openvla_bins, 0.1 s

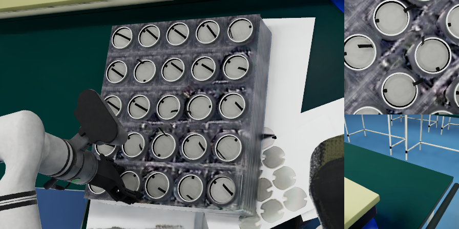R 500 -291 705, -12 -47 88, 79 -58 -20, 62. L -85 123 976, 41 28 87, 52 70 -48, 54. Camera 936, -42 -28 -87

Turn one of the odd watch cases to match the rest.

128 128 128 128 128 128 255 128 128 127 115 119 100 166
